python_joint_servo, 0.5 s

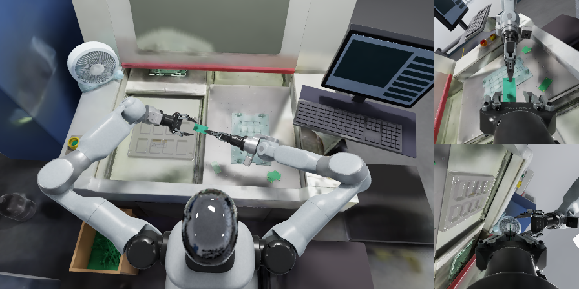R joints -125 -47 70 105 -27 -2 35, 519 49 266, 35 93 -9, -44 25 86, 2. L joints 119 34 -90 -90 -53 -15 54, 524 101 277, 14 -77 -62, -83 26 -50, 54. Camera -104 -18 1301, 47 1 -88, 4 -100 1
right.servo_j([-2.178, -0.814, 1.220, 1.834, -0.471, -0.033, 0.608])
right.gripper.move(0.002)
left.servo_j([2.084, 0.590, -1.570, -1.572, -0.918, -0.253, 0.949])
left.gripper.move(0.054)

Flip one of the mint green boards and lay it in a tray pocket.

right.servo_j([-2.177, -0.814, 1.219, 1.834, -0.470, -0.032, 0.608])
right.gripper.move(0.000)
left.servo_j([2.101, 0.609, -1.566, -1.580, -0.907, -0.245, 0.915])
left.gripper.move(0.055)
